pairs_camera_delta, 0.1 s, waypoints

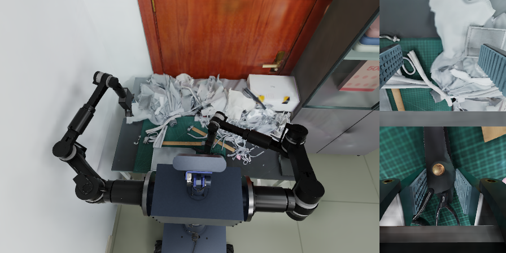R 123 175 1431, 1 49 87, 40 -80 44, 33. L -361 -112 1381, 2 29 96, 5 -96 29, 82. Camera 1360, -1 -49 -87

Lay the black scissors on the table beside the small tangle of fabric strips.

R: position x=+0 y=-14 z=-24 rotation rx=-0.4 ry=+0.3 rz=+0.3 grip=-33 | L: position x=+0 y=+0 z=+0 rotation rx=+0.7 ry=-0.1 rz=+0.1 grip=+2
